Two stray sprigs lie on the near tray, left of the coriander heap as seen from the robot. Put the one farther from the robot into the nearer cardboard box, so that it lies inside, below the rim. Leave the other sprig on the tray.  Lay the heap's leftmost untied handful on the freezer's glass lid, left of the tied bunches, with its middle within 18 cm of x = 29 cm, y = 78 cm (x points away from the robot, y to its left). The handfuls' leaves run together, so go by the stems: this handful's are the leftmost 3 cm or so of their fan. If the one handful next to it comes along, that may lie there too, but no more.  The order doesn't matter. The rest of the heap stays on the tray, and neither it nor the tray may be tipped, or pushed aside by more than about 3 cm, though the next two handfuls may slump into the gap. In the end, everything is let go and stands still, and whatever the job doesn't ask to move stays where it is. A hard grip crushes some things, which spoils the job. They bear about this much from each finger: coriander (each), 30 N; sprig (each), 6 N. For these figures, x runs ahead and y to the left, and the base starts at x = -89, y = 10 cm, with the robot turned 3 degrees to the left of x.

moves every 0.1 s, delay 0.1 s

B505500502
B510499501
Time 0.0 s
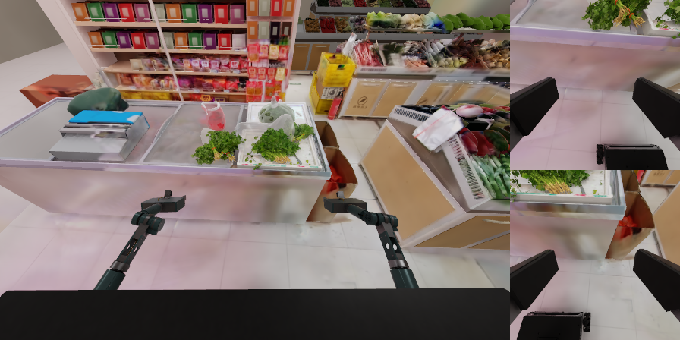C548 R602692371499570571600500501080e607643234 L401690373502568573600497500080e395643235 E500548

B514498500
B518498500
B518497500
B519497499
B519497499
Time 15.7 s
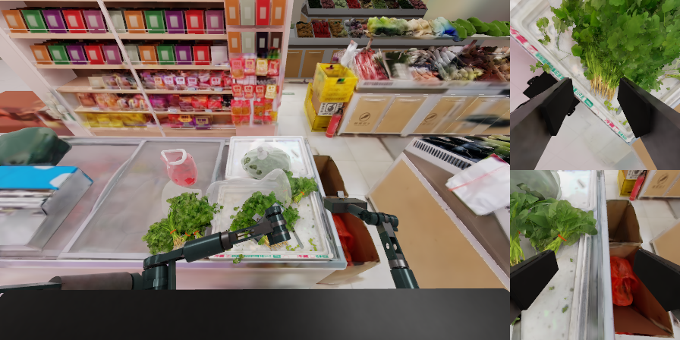C548 R602691371499570571600500501080e607643233 L510682327494597524567486573046e436626278 E500548

R500517500e500516500 L500517500e499517499
R500517500e500517500 L500517500e499518499
R500517500e500517500 L500517500e499518499
R500518500e500517500 L500517500e499518499
R500518500e500517500 L500517500e499518499
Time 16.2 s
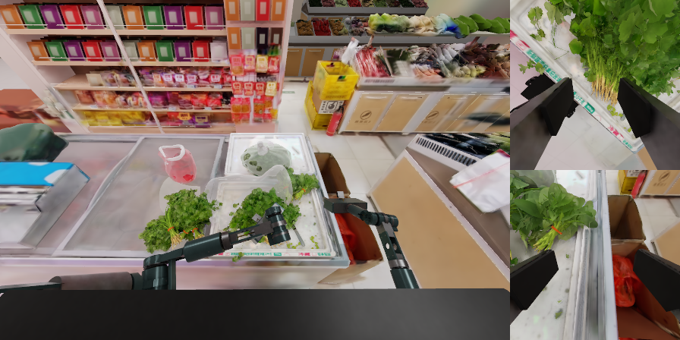C548 R602692371499570571600500501080e607643233 L510682327494597524567486573046e436626278 E500548

R500517500e500518500 L500517500e499518500
R500517500e500518500 L500518500e499518500
R500518500e500517500 L501518500e499518499
R500517500e500517500 L500517500e499518499
R500517500e500517500 L500517500e499518499
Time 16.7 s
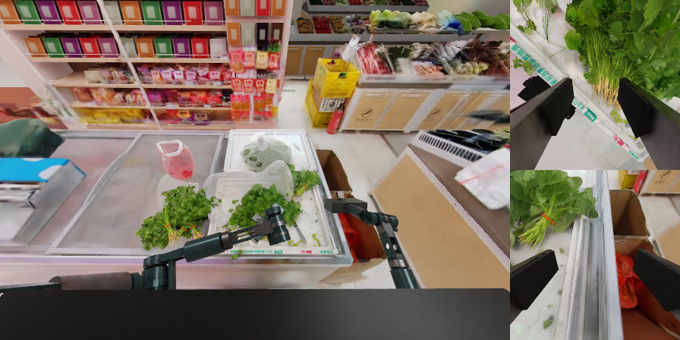C548 R602692371499570571600500501080e607642233 L510682327494597524567486573046e436626278 E500548

R500512500e500511500 L500512500e499512499
R499505500e500505500 L500505500e499506499
R500502500e500503500 L500502500e499504500
R500503500e500504500 L500503500e499505500
R500503500e500505500 L500503500e499506500
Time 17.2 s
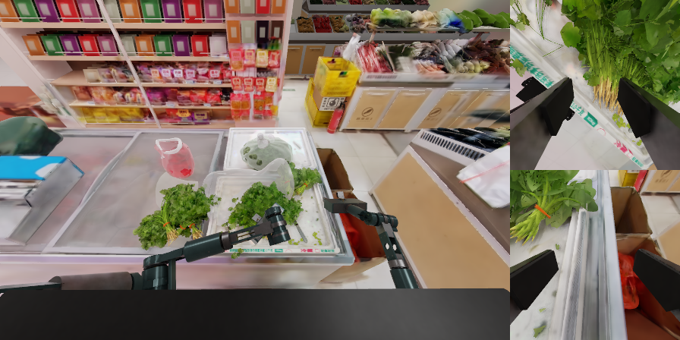C548 R602692371499570571600500501080e607643233 L510682327494597524567486573046e436626278 E500548

R500503500e500504500 L500503500e499505499
R500502500e500503500 L500503500e499504499
R500503499e500504500 L500503499e499505499
R500503500e500505500 L500503500e499506500
R500503500e501506500 L500503500e499506500
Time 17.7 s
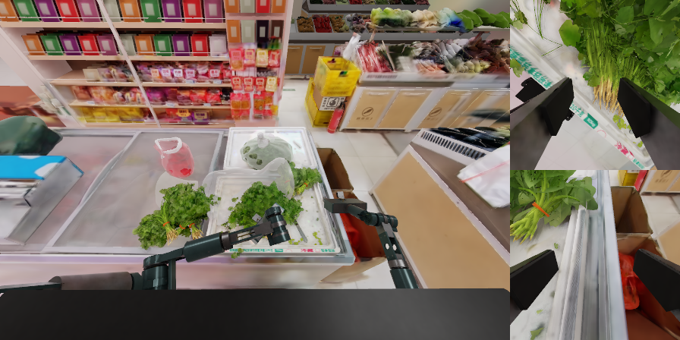C548 R602693371499570571600500501080e607643233 L510683327494597525567486573046e436626278 E500548

R500503500e500505500 L500503500e499505499
R500502500e500503500 L500503499e499504499
R500503500e500504500 L500503500e499505500
R500503500e500505500 L500502500e499506500
R500503500e500504500 L500503500e499505500
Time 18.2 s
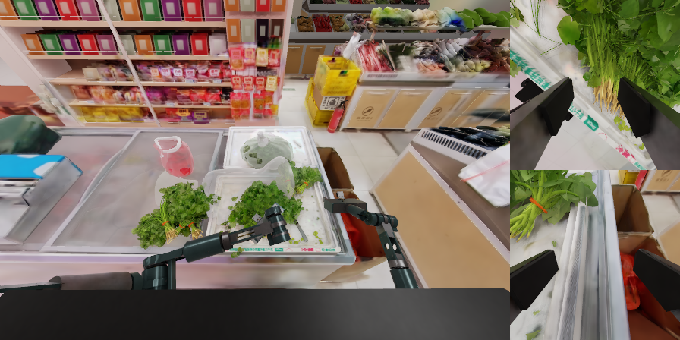C548 R602692371499570571600500501080e607643233 L510683327494597524567486573046e436626278 E500548

R500503500e500503500 L500503500e499504499
R500503500e501504500 L500503500e499505500
R500503500e501505500 L500502500e499506500
R500503500e500504500 L500503500e499505500
Re500502500 Le499503499
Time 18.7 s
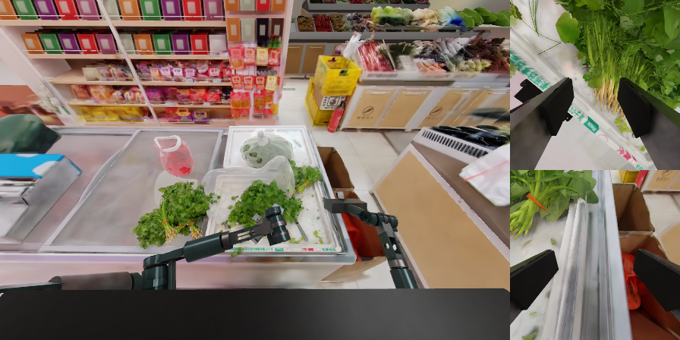C548 R602692371499570571600500501080e607643233 L510682327494597524567486573046e436626278 E500548

Re500502500 Le499503499
Re500502500 Le499503500
Re500502500 Le499503500
Re500502500 Le499503500
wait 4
L500511502
L499520505
L498524505
L498526505e500505492
L497525504e500506490
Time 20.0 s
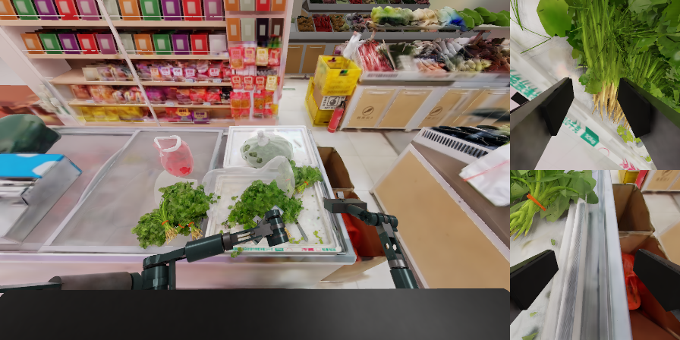C548 R602692371499570571600500501080e607643233 L510692330494597525567485573046e436627278 E500548

L496523502e499505491
L496514499
L495507495
L495506495e498510483
L495507495e500510480
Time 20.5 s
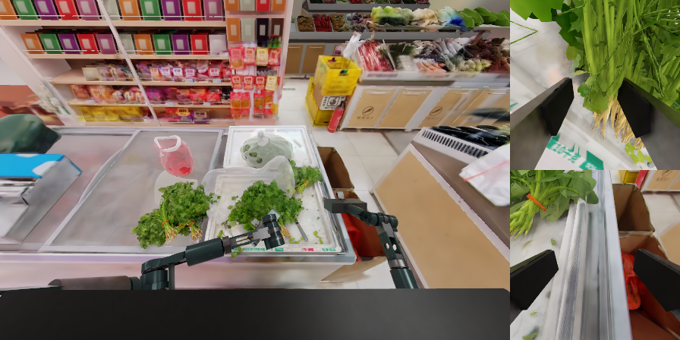C548 R602692371499570571600500501080e607643233 L508698330494596526567485572046e435629275 E500548

L497509494
L498509497
L499505499
Le500503494
L500501499500500499495e500503494
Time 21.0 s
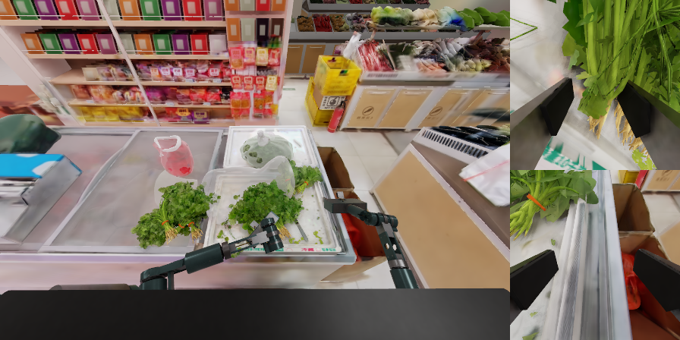C548 R602692371499570571600500501080e607643233 L507701329495596526567484573046e435631271 E500548

L500501499500500499495
L499501499500500500490
L500501500500500500490
L500501500500500500490
L499500499500500500490
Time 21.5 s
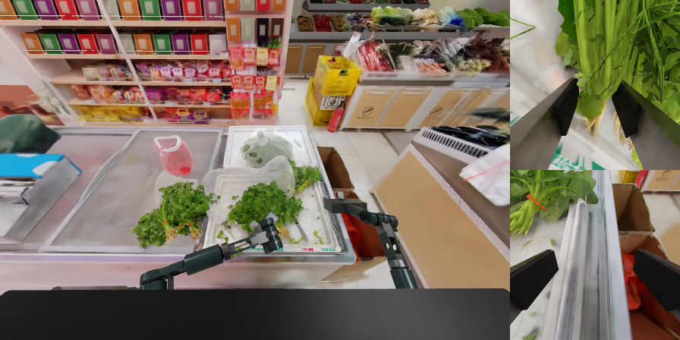C548 R602692371499570571600500501080e607643233 L507701329495596526567484572033e435631270 E500548

L499500499500500500490
L500501500500500500490
L500501500500500500490
L500500500500500500495
L500500500500500500495
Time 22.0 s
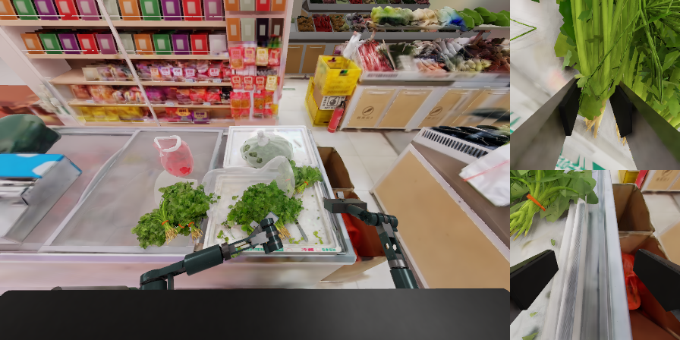C548 R602692371499570571600500501080e607643233 L507701329495596526568484572029e435631270 E500548

L500500499500500500495
L500500499500500500505
hold
hold
L499491500
L499481501
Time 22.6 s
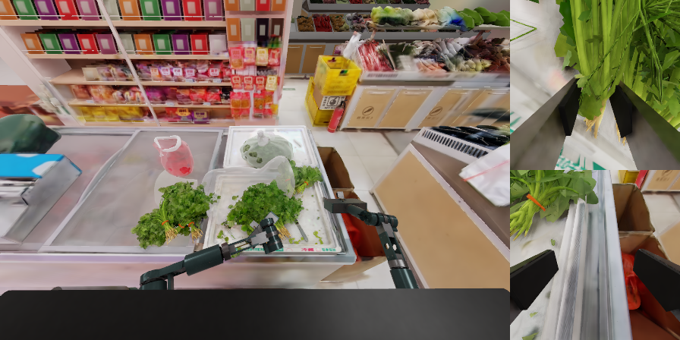C548 R602692371499570571600500501080e607643233 L506700328494597525567485573029e435631270 E500548

L499466503
L498453504
L496446505
L493443505
L481448507
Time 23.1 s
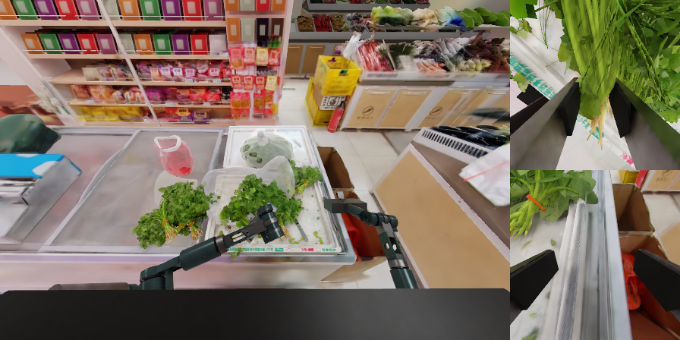C548 R602692371499570571600500501080e607643233 L503676329494597524566486574028e433631272 E500548

L470453509
L457468509
L447481509
L443491508500501499500
L442498508
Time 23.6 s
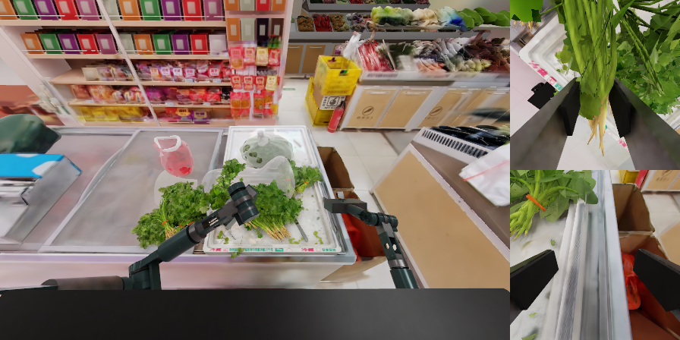C548 R602692371499570571600500501080e607643233 L480660334496597525568484572028e421632275 E500548

L440500508
L441500508
L440500508500501500500
L440500508
L440500508
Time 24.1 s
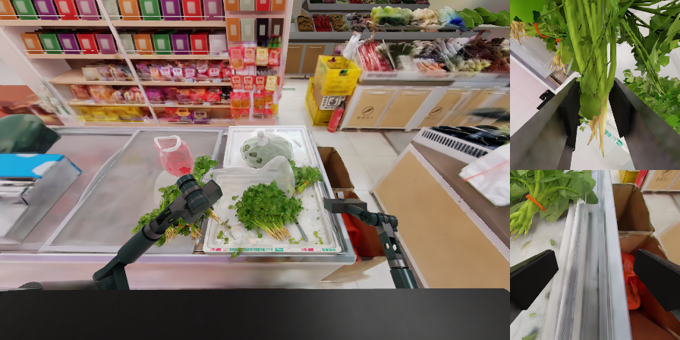C548 R602692371499570571600500501080e607643233 L447660338496597524568485572028e399636272 E500548

L440500508e468502484
L440500507500501500500e471501483
L441500507
L440500508
L442500506
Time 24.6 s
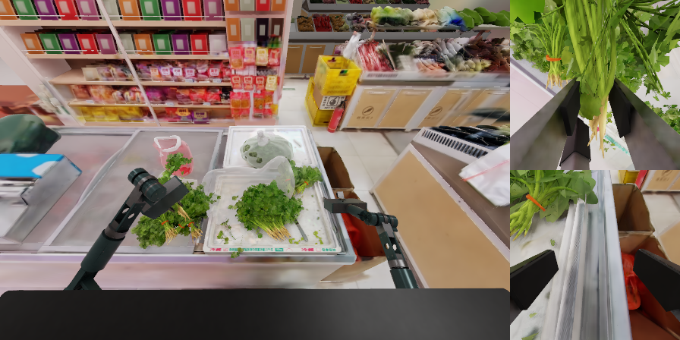C548 R602692371499570571600500501080e607643233 L415659343496597525570485570027e387638264 E500548

L445501504499500499500
L443500506e470495501
L439498508e465493503
L438499508500500500500
L440501508
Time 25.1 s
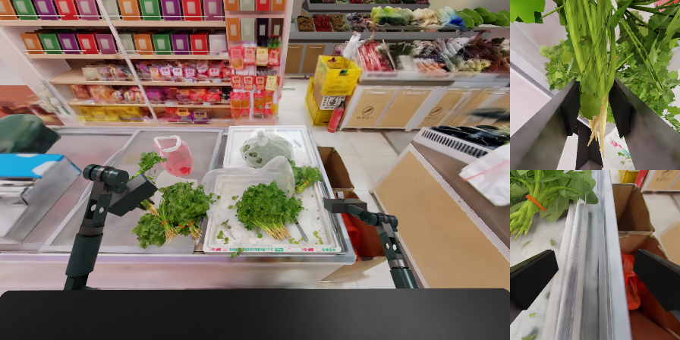C548 R602692371499570571600500501080e607643233 L384661345498597523570485570027e385638259 E500548

L440502507
L441508507500501500500
L442514507e482492503
L445523506e487494501
L450530506
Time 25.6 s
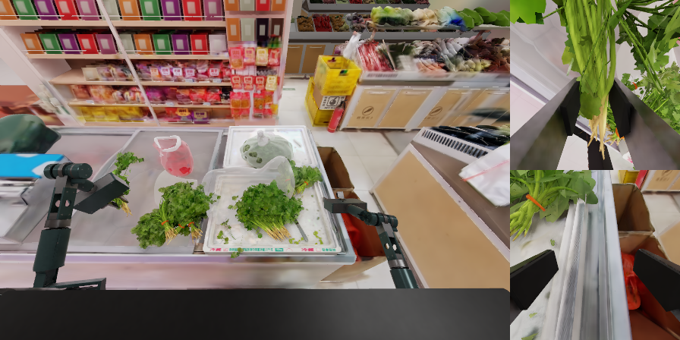C548 R602692371499570571600500501080e607643233 L353668350499597523571485569027e373634259 E500548

L458540504
L464546504
L470546502
L472545502
L481535501
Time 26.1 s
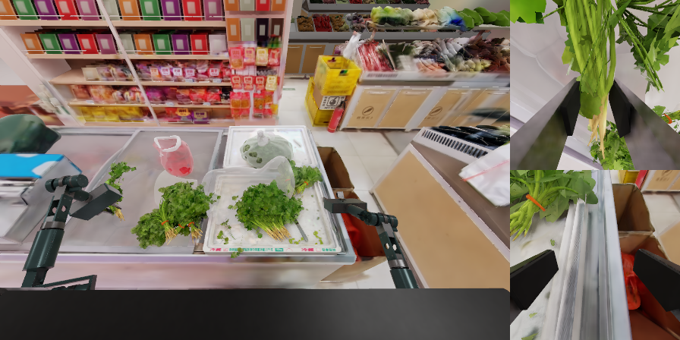C548 R602692371499570571600500501080e607643233 L334691353499597523570485569027e368632258 E500548

L489524500
L494519500
L498516500
L500514500
L500513500
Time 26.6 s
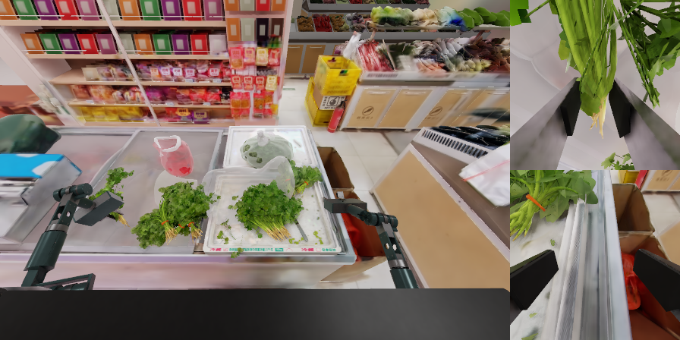C548 R602692371499570571600500501080e607643233 L331701353499597523570484569027e367631259 E500548

L499508500
L500502500
hold
hold
hold
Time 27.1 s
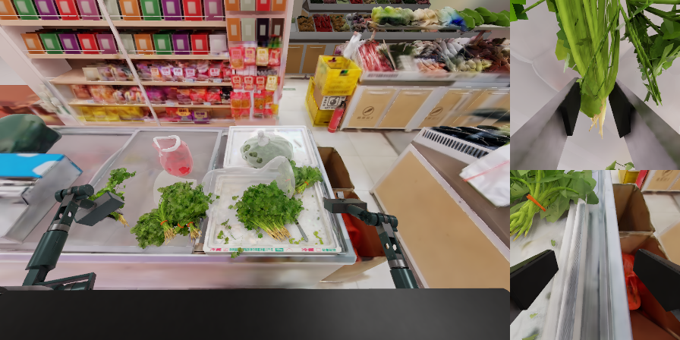C548 R602692371499570571600500501080e607643232 L330702354498597524571484569027e367631259 E500548

R495494494499499500477 L500501500499500500533
R490489489498497500477 L500501500499500500533
R481479480497495500494 L500500501500501501512
R473470472495494499500
R468466469495493499500 L501490498
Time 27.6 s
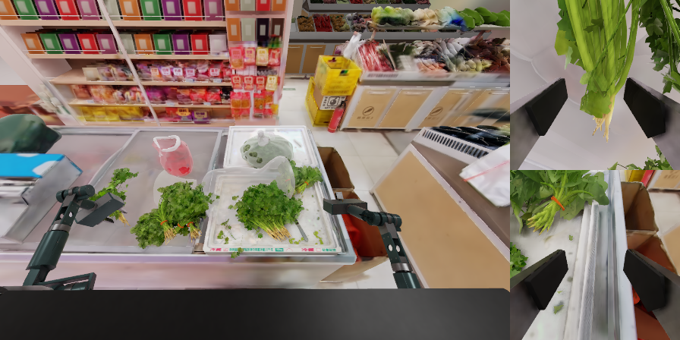C548 R594684363495574567600500508059e612641232 L330703354498597523570485569060e367631259 E500548

R466464468495492499500 L501479496
R462467468494492499500 L500468494
R477481484497495500500 L500479496
R481485474495493496500e644405600 L499477495
R463478474495490496500e591407610 L499463491
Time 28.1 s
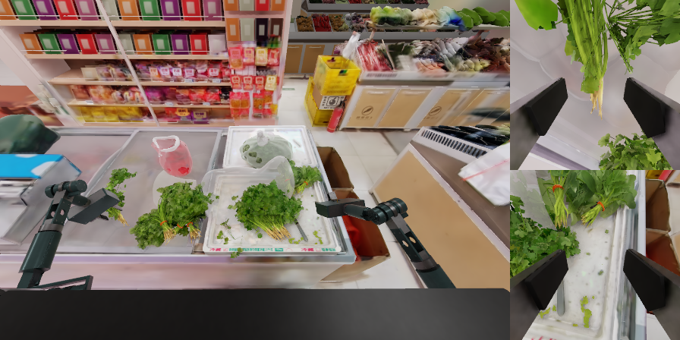C548 R574670349485580559598503520059e635631246 L332691350498598522571486569060e365631257 E500548

R461476473494489493500e537429595 L499457492
R453483477495488493500e488475563 L499454495
R442485486498487496500 L499453497
R437493487497488497500 L498447501501500500507
R436498490496489498500 L497441503501500500507
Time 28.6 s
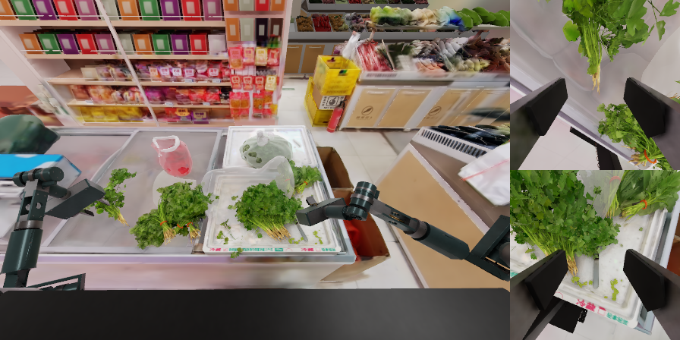C548 R547662337482586547591497541059e640615279 L331665347499598522571486569065e361628260 E500548

R436499491496489498500 L496439505501500501507
R436500491497489497500 L496439507501500501505
R435500491497489497500 L496440507501499501506
R435500491496489498500 L496441507501499501505
R437500492496490498500 L498452506
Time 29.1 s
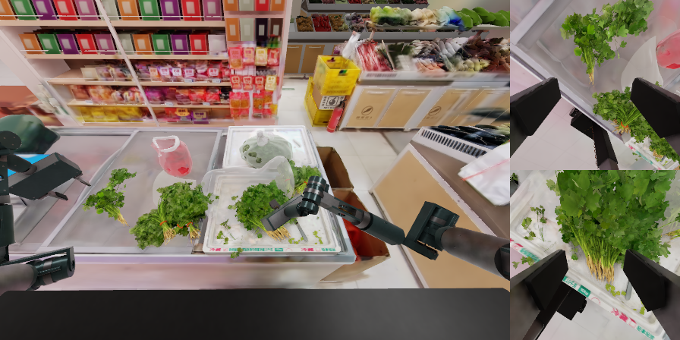C548 R513663333478590537581495559059e610619290 L329633349498598522570485570076e355618272 E500548

R437501491497490497500 L498462505
R438507493496488496500 L498477503
R440513495496487496500 L499489502
R451521498497492498500e454497494 L500496501
R462529501498496499500e464500489 L499499500
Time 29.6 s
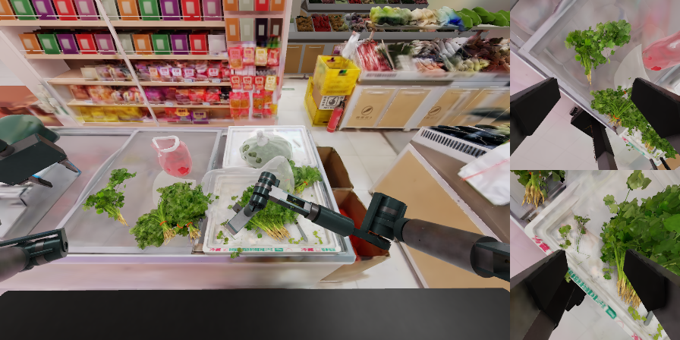C548 R481668331477594527566495575059e582616293 L329621350498597523570485570076e352611278 E500548

R474535504
R482537506
R490528504
R496518502 Le504500504
R499509501 Le504500504
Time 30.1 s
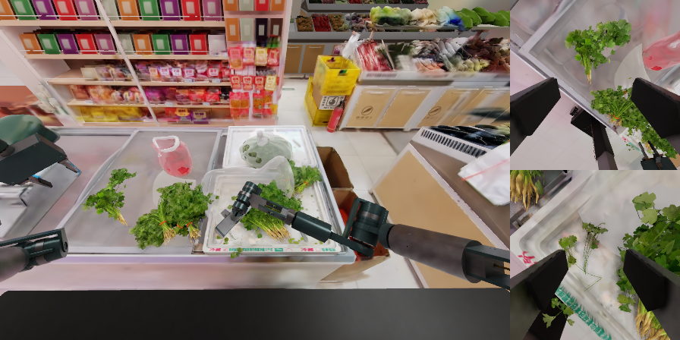C548 R473684334478594526566495575059e572616290 L329621350497597523570486570076e352611278 E500548

R500502500
hold
hold
R498511503500501500482
R496522506501501501482
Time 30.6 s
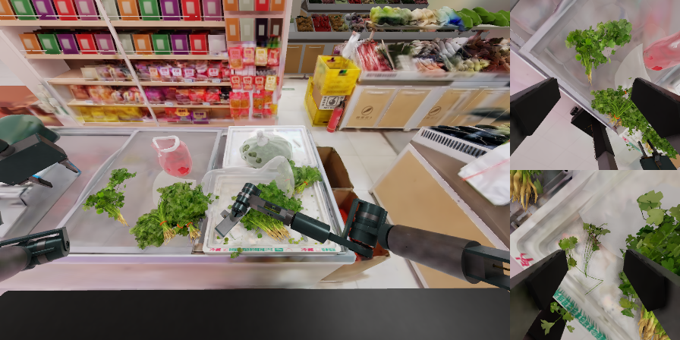C548 R473687335478594526566495575046e570616289 L329621350498597523570485570076e352611279 E500548

R495526506500501500495
R495528506
R495522505
R496516503
R497512503
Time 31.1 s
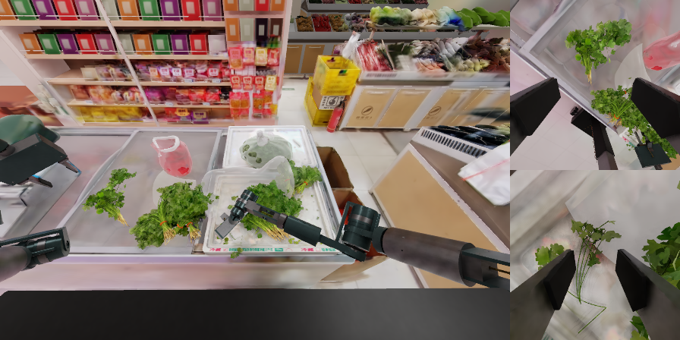C548 R470699338478594526567495574042e565616287 L329621350498597523570485570076e352611279 E500548

R498510502
R498506501
hold
hold
hold
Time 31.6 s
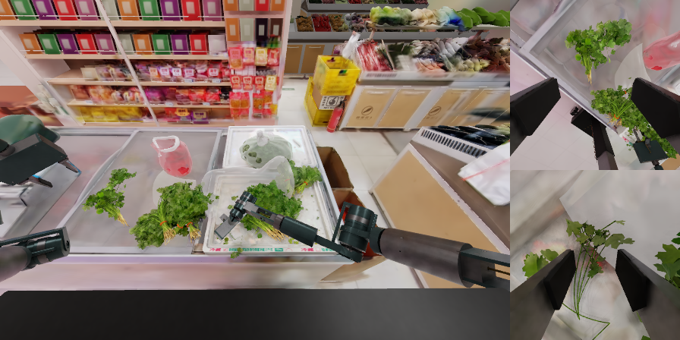C548 R469702338478594526567495574042e562615286 L329621350498597523570485569076e352611279 E500548

hold
R500500500500501500483
R500500500500501500483
R500500500500500500495
hold
hold
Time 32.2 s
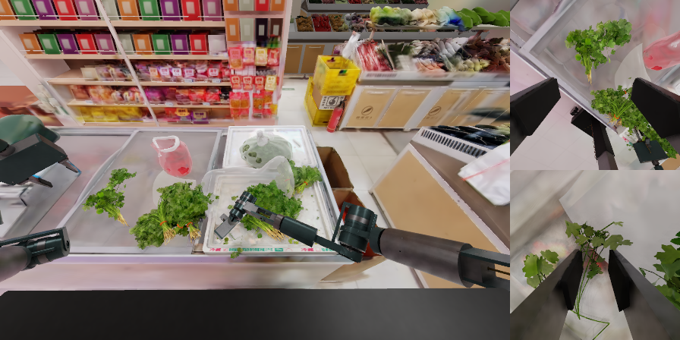C548 R469702339478594526567495574026e563615286 L329621350498597523570485569076e352611279 E500548

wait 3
R500492499
R501483498
R501472498
R502464497
R505458496
R510456494
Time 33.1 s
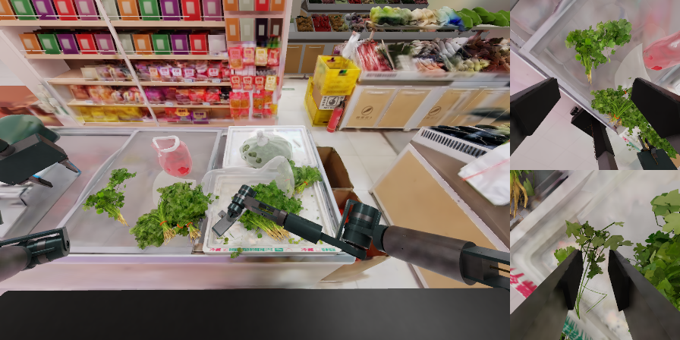C548 R470686336478594525567496574026e567615289 L329621350498597523570485569076e352611279 E500548

R513463493
R514470493
R511480495
R507488496
R504495498
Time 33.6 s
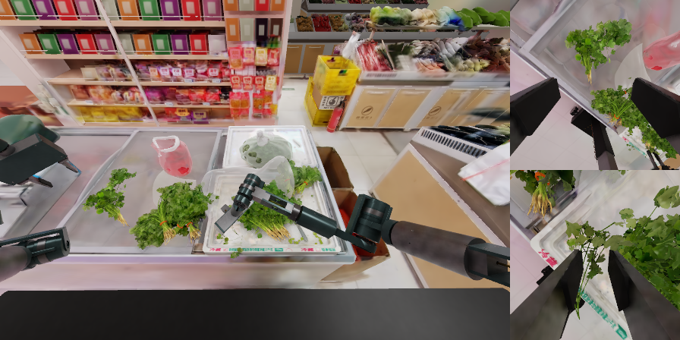C548 R477671332478594526567495574026e574615292 L329621350498597523570485569076e352611279 E500548

hold
hold
hold
R506500500500501501500
R512500501500502501500
R520500502500503500500
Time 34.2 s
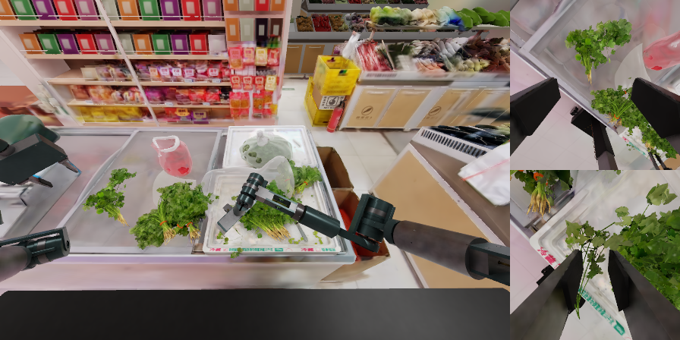C548 R479670333478594527568495573026e579616292 L329621350498597523570485569076e352611279 E500548

R526500502500504500500
R542500503500507500500
R555500504500509500500
R561500505500510500500
R564500504500510500500
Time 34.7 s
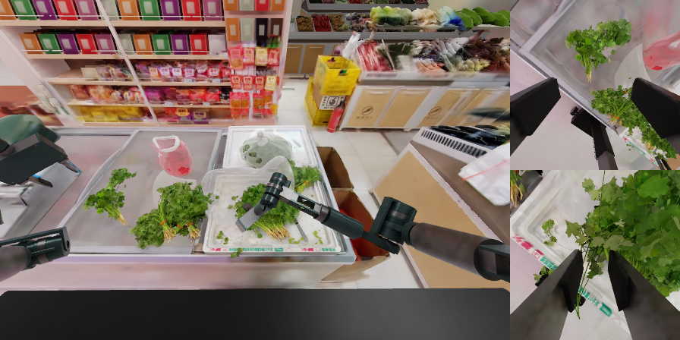C548 R503670334481594529578496563026e598620291 L329621350498597523570485569076e352611279 E500548

R565500504500510500500
R565500505500510500500
R565499505500510500500e550503481
R565499505500511500500e549500478
R564500504500511501500
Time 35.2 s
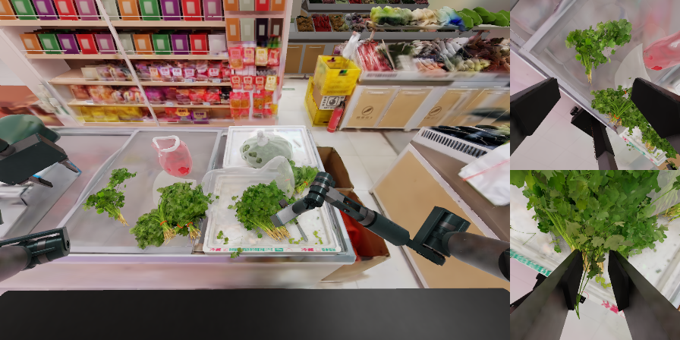C548 R537669336486594532588497547026e625620284 L329621350498597523570485569076e352611279 E500548

R565500504500510500500
R566500504499510500500
R566499504499511500500
R567499505500511499500
R566500504500510500500
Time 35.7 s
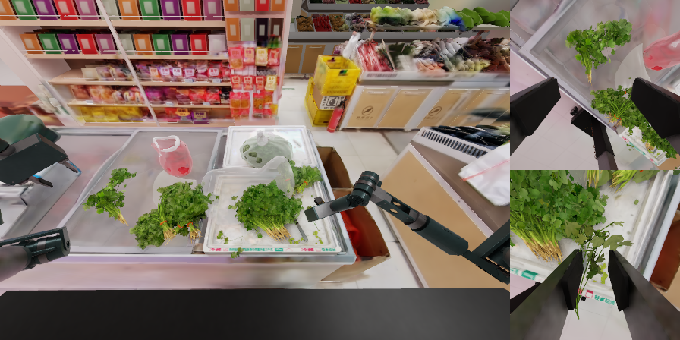C548 R572668338492594534596498528026e651611272 L329621350498597523570485569076e352611279 E500548

R566499504500510500500
R567499504500511499500
R567499504500511499500
R566499503500510500500
R566503503500511500500
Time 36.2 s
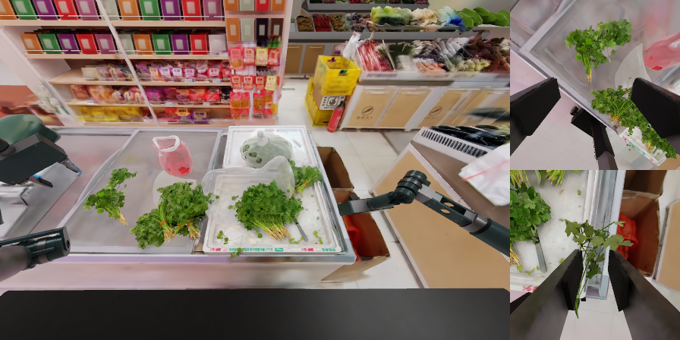C548 R606667340496594535600500510026e671595259 L329621351498597523570485569076e352611279 E500548

R568506504499512499500
R563515505499513499500
R561523506500514500500
R551536506499509500500
R544545507499505499500
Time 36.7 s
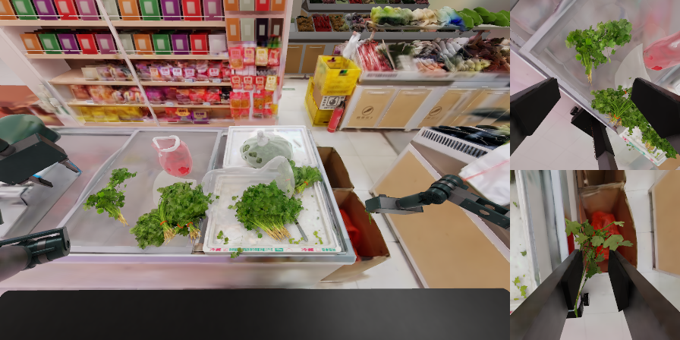C548 R639677345505594535599500487026e678585251 L329621351498597523570485569076e352611279 E500548

R530553507
R521559506
R511562507
R504563507
R499563507
